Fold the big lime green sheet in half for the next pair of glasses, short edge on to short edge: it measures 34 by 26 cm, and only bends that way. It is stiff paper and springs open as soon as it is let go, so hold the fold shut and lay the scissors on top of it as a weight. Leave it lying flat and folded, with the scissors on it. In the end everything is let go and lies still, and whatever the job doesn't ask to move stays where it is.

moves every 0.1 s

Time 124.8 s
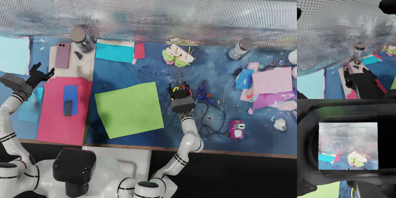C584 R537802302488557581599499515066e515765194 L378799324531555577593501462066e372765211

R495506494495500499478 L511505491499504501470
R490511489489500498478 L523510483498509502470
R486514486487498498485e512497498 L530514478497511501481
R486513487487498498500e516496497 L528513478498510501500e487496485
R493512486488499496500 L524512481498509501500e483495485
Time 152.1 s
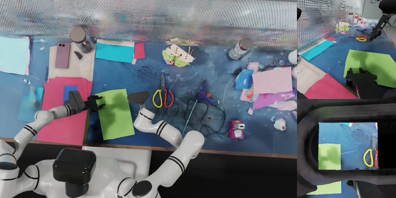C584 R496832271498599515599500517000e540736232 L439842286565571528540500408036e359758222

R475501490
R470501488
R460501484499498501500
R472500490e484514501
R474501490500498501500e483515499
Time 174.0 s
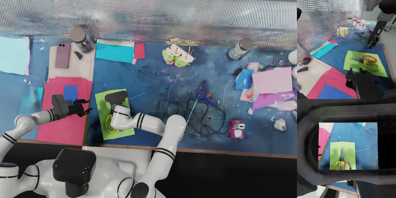C584 R475821265499600505598500520049e526730247 L426825279564571528540500408036e344749213

done
